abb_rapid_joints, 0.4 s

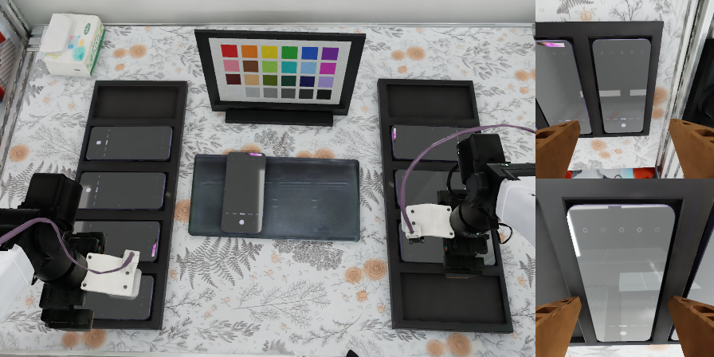R joints 2 93 52 -48 -1 -88, 265 -299 35, 2 1 -100, 100 -2 2, 87. L joints -2 67 45 -70 0 89, 159 296 94, -3 -2 -100, -100 0 3, 88. Camera -6 -3 863, 42 3 -91, 2 -100 -2
T_ROB_R: MoveAbsJ [1.6,93.1,52.1,-47.8,-0.6,-87.5], vmax, fine, tool0;
T_ROB_R: g_MoveTo 87.5;
T_ROB_L: MoveAbsJ [-1.7,66.6,44.9,-69.8,-0.2,88.5], vmax, fine, tool0;
T_ROB_L: g_MoveTo 88.3;

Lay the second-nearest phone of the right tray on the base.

T_ROB_R: MoveAbsJ [1.7,95.5,52.0,-47.8,-0.2,-87.5], vmax, fine, tool0;
T_ROB_R: g_MoveTo 88.0;
T_ROB_L: g_MoveTo 88.0;
